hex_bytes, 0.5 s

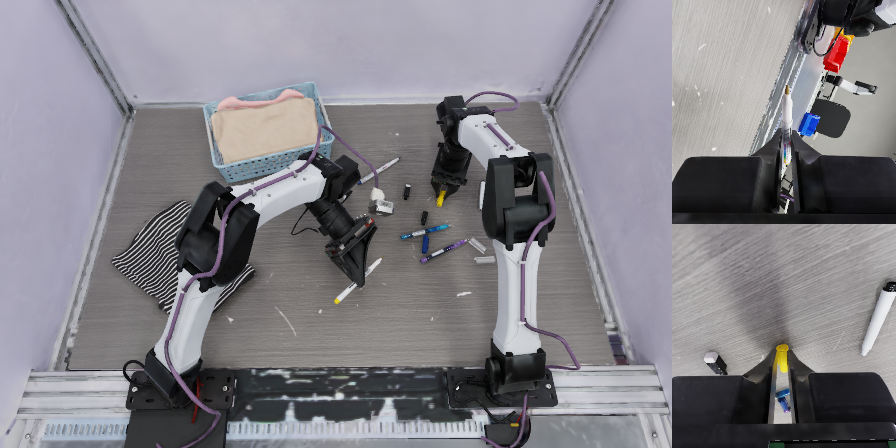R 238 935 611, 6 99 14, 94 -1 -35, 12. L 31 836 349, 61 51 -61, 37 -86 -35, 9. Camera 949, -2 87 49, 100 2 0

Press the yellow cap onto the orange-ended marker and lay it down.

7977934248D3875984FFF800800800800800800FFF
